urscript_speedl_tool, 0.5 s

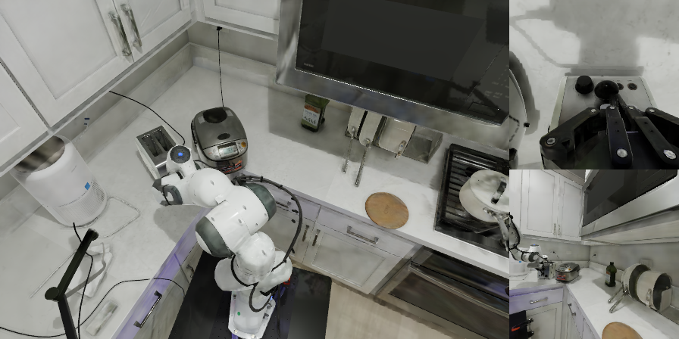R -352 1098 819, -27 89 36, -81 -1 -59, 0. Camera 1194, 0 78 62, 100 0 0

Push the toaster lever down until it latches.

speedl(in_tool([-0.035, -0.015, -0.180, 0.00, 0.01, 0.02]), a=5)
rq_move(255)
